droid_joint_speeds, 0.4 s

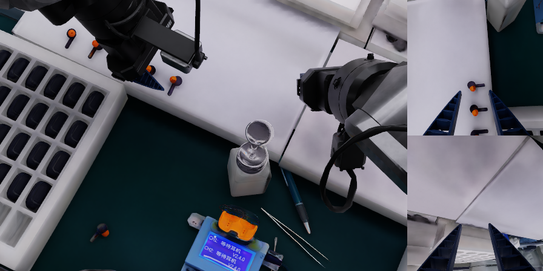R joints -83 -41 89 -76 112 -38 -53, 542 -30 114, 44 29 -85, -52 86 3, 44. L joints -63 55 -64 -69 -77 -61 -13, 455 193 90, 6 -41 -91, -99 6 -9, 44. Camera 146 -20 861, 29 14 -95, 43 -90 0

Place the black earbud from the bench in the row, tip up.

[0.00, 0.00, 0.00, 0.00, 0.00, 0.00, 0.00, 0.56, 0.03, -0.23, -0.02, 0.30, -0.01, 0.02, 0.22, 0.55]
